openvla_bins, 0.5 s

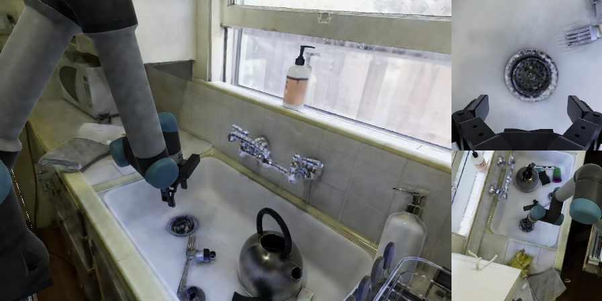R -162 155 942, 5 82 57, -32 55 -77, 85. Camera 534, 5 -89 -45

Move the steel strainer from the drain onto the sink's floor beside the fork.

127 137 133 128 128 129 255
